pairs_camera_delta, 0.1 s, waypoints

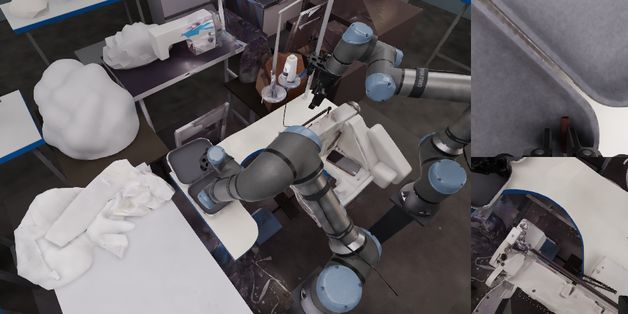R 306 -225 1083, -24 51 83, 30 -77 56, 87. L -54 74 1389, 8 28 96, 19 -95 26, 15. Camera 1201, -1 -58 -81

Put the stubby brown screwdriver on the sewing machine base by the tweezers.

R: position x=+0 y=+0 z=+0 rotation rx=+0.0 ry=+0.0 rz=-0.2 grip=+1 | L: position x=+0 y=+1 z=+3 rotation rx=-1.5 ry=-0.4 rz=+0.3 grip=-1
